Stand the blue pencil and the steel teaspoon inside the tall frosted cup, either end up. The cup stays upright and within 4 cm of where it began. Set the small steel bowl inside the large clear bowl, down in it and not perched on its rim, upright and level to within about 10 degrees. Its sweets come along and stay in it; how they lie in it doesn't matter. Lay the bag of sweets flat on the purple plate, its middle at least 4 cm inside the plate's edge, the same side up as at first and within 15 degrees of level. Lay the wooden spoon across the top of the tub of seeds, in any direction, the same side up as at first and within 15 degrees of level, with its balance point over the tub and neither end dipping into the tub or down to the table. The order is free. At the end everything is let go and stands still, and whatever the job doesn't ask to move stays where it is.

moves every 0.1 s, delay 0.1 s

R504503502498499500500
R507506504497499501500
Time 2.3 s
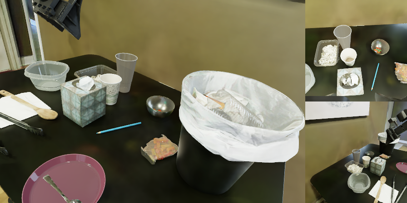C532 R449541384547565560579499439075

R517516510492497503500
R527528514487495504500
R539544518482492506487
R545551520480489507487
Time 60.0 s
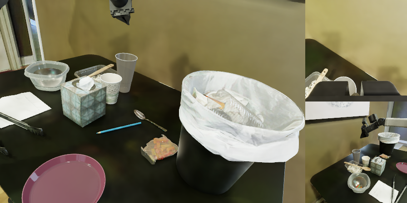C532 R482540443521546586596472492000

R501491501
R502491501
R502494500
R502496499
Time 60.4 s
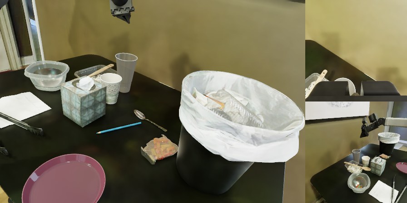C532 R482538443521545587595471491000

hold
hold
R501502498500502502500
R502504496499504504500
R506513490498510508500
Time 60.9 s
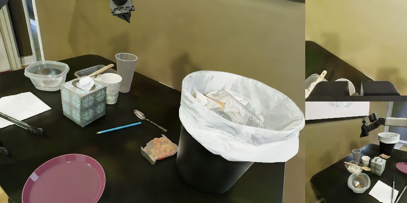C532 R482538443522545587596473490000

R509521485496515512500
R515533477494523518514
R519545470492529523506
R524553465492536526507
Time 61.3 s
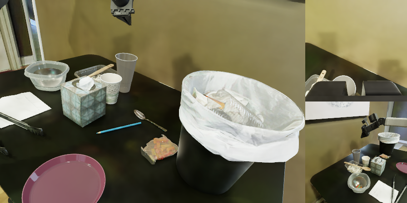C532 R485542439531550581595484474009

R526561463492540527500
R525569463492542527511
R525572462493544527505
R524573461493545525509
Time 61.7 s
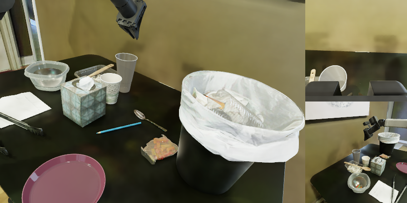C532 R493554429546563562579503439016

R524572460494546523505
R524569460495548520505
R525565460496548517500
R526562461496549513500
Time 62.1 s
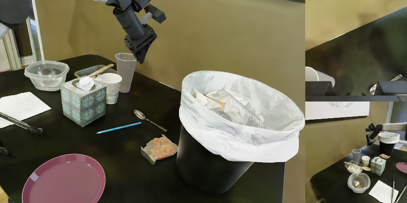C532 R500573417553578534542511410021

R528559462497549510500
R529555464498548505500
R528554465499546503500
R525551468499540501500
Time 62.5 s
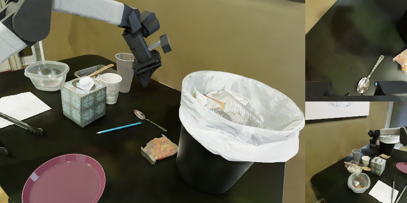C532 R509590407556583504495508400021

R521548472499535499500
R515542478499527499500
R510536484499520499500
R506527489499513500500
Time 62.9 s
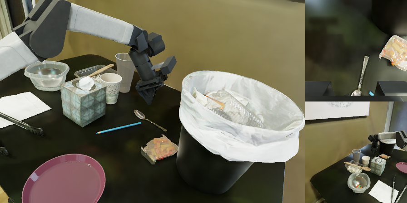C532 R514602400555582487466508406021

R504520492499508500500
R502514494499504501500
R501512494498503501500
R501512494
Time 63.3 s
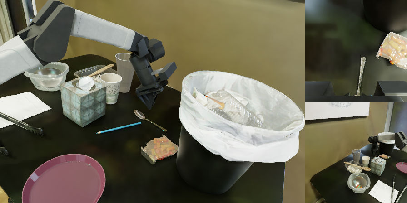C532 R515604400556581485461509408021

R500513494
R498514494498501502500
R498515493498501503500
R497514493498500503500
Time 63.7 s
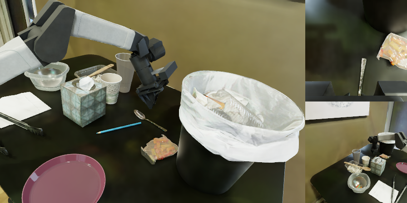C532 R516604400556581484461510409021

R497512494498500503500
R497509496
R497506498
R497504499
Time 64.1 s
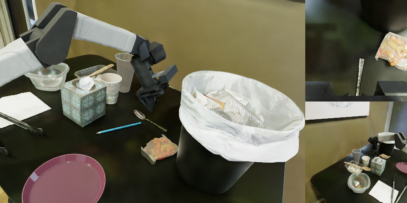C532 R516607398555582483460508409021

R497502500
R497501500
R498501500
R498500500
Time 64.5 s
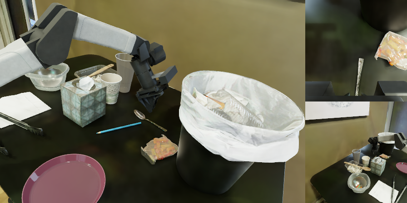C532 R516607398555582482460507409021

hold
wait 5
R500501501
R500503501
R499508501502499500500
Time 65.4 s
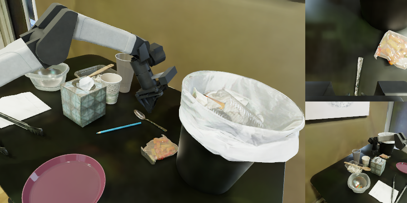C532 R515608398554582482460507409021

R499511501
R499511500503499500500
R504503503505499498500
R505500504504500498500
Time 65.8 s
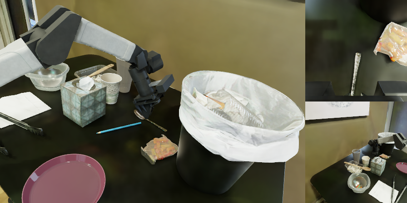C532 R513617398552584484461507408021

R507498503504500498500
R509497504503500497500
R508502503503500497500
R506504501
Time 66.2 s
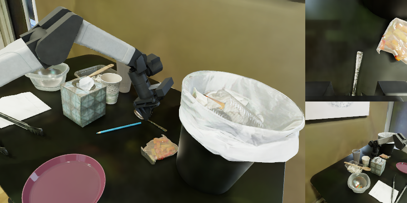C532 R514617399553583486461510408021

R504505500
R504502499
R504501500
R504501500
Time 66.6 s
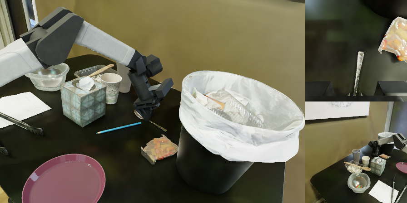C532 R514618399553583486461510408021

R504501499
R503502499
R502502499
R500502499
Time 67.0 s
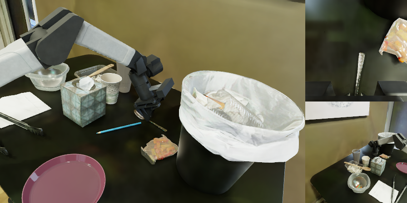C532 R515618399554583487461511409021

R499502500
R499502500
hold
hold
R500501500500500500479
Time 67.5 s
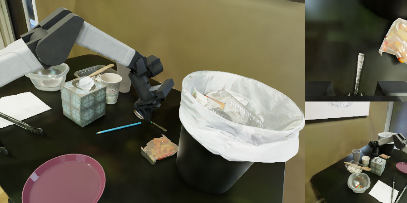C532 R515619399554583487461511409021

R500500500500500500479
R500500501500500500493
hold
hold
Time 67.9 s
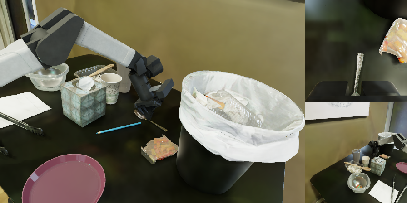C532 R515619399554583487461511409000

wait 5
R500500500500500500517
R500500500500500500517
R500500500500500500514
R501497501
R502494502
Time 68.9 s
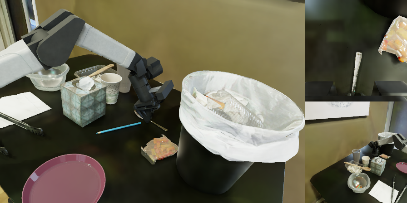C532 R515620398554583486461510408017

R502494502
R502495502
R503495502496499497500
R503494502491499495500
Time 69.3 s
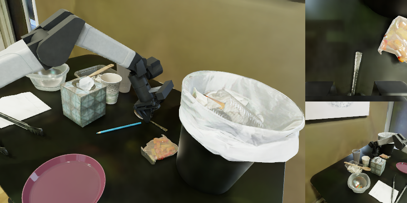C532 R515620398553583486461509408017

R505497500492499495500
R502502501494499496500
R500505500496499498500
R501504500497500498500
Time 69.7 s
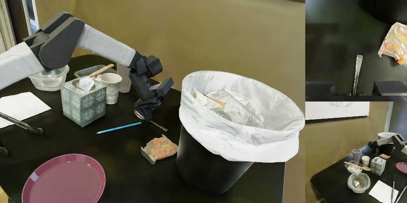C532 R516619398556581481462505408017

R502502500
R502500501
R502499502
R501499502
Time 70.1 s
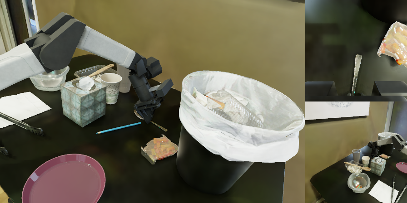C532 R516620397556581480461504408017

R501499502
R501500502
R501500502
hold
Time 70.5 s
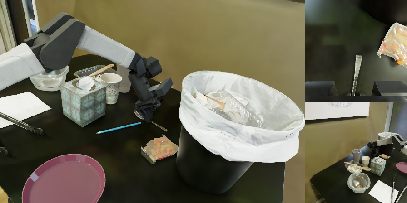C532 R516620398557580480462504408017

hold
hold
hold
R500499501500500500483
R500500501500500500483
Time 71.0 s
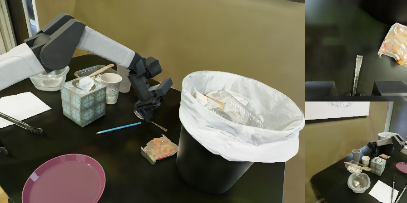C532 R516620398557579480462504408005

hold
R498501499
R499501500
R499500500
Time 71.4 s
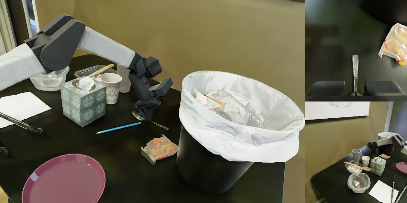C532 R516620398557579480462504408004

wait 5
R500495499
R500490499
R500481498501498500497
R501473498501497499497
R500468494501493499497
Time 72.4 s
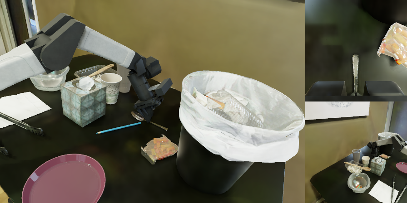C532 R515620397556580479463502407004

R498463490502489498497
R496459485503484498497
R494457480503480498497
R491460471502476498497
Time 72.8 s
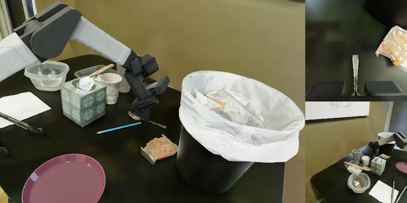C532 R512616395559580488476503403004

R487464465500473498497
R480470460499469499497
R476473460499465499497
R473475459499462499497
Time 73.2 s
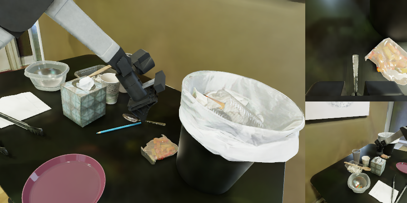C532 R507610383562578504502504400004

R472475459499460498497
R470477459500459497497
R469479459501458496497
R466483458502458495497
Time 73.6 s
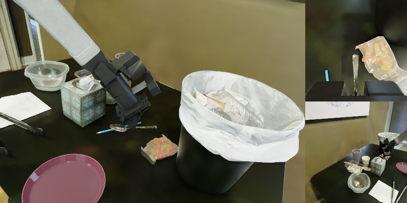C532 R498607367556579524536503407004

R463485458503457494497
R460488458504459494497
R459490459505460492497
R458493460505463492497
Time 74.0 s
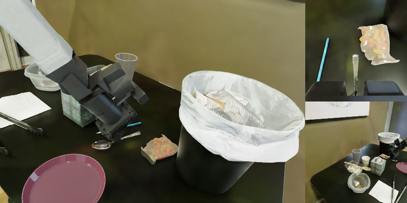C532 R486606349543579544566505425004

R458495461506466491497
R463496467507471490497
R468497471508475488497
R475499480508480488497
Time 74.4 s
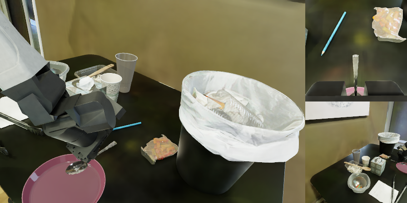C532 R473609335530576558583509445004

R480501486508485488497
R487506494506489490497
R490512498505492493497
R493515501504495495497
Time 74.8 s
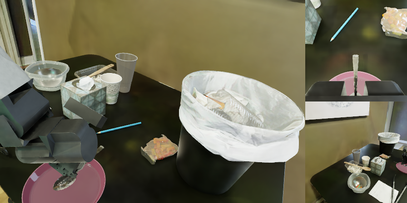C532 R470611331529570565589504455004

R491517501503497498497
R491513501
R491509501
R492504500
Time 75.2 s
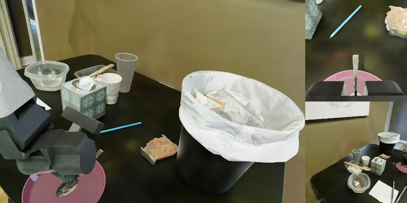C532 R470616331529569566590503457004

R492502500
R493501500
R493501500
R493500500
R493500500
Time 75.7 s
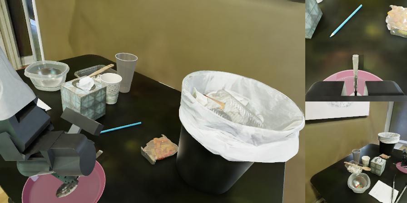C532 R469617331529569567591503458004

R494500500
R495500500
R496500500
R497500499
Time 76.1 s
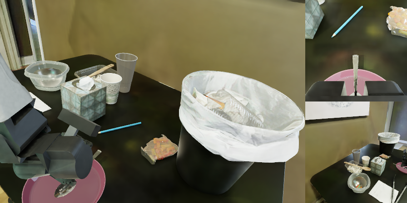C532 R468617331529567568591504458004

R498499499
R498500499
hold
hold
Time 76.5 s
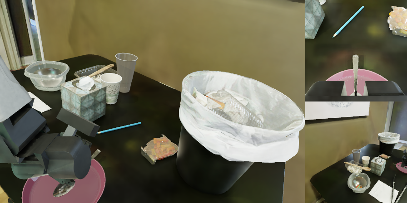C532 R468617331529567568591504458004

hold
R501499498
R501499498499501500517
R502499499499501500517
R502499499499500499515
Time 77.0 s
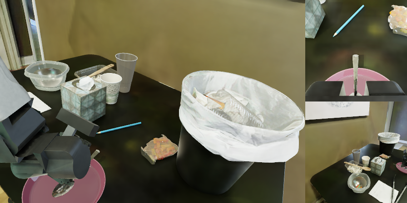C532 R467617331529568567590504457023

R503498501
R503497502
R503497502
R503497502
R503497501
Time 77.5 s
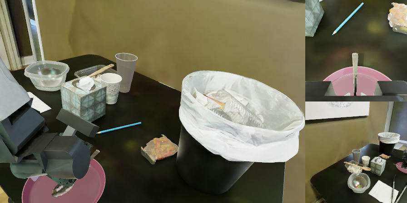C532 R467617330529569567590504457021

R502498501
R502493501
R502489502
R502483502500500501505
R503479503498500503505
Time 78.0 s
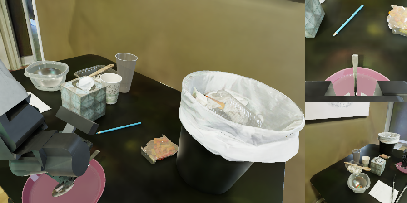C532 R466615330528569567590505457023

R508480506492499507500
R514483508486498510500
R516490510477498514500
R515495510470500518500
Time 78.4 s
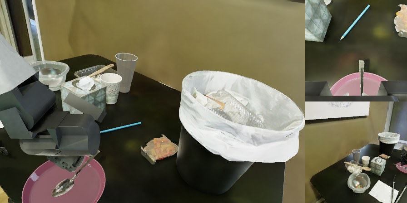C532 R466608335515578561591513461026

R515502510463501520500
R514509507458502520500
R514512505455503516500
R517511504454503511500
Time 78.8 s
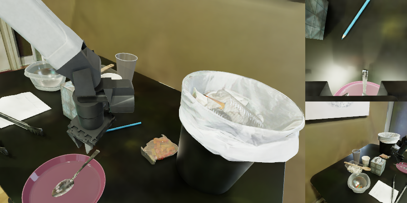C532 R468606342492596528590519461026

R518510503457502505500
R518509502461502501500
R515508499468501499500
R514508498474501498500
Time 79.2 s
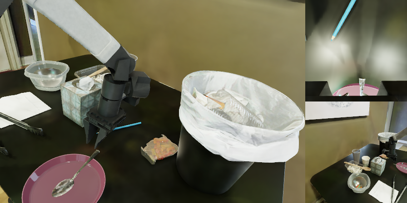C532 R472607346485598490590509458026

R511507497481501498500
R508508497486501498500
R504507497491501499500
R502508497494500500500
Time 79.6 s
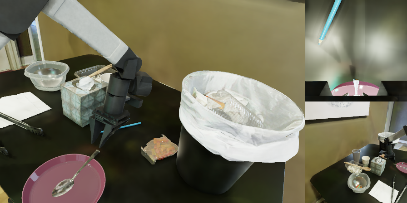C532 R475607346488597477590501456026

R501508498495500501500
R501508498496500502500
R500509499496500502500
R499508499497499501500
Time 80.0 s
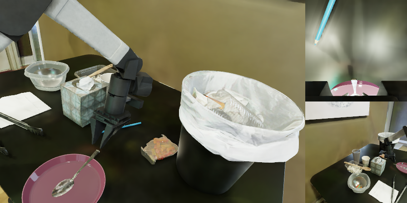C532 R475608345488596474590500456026

R499505500
hold
hold
hold
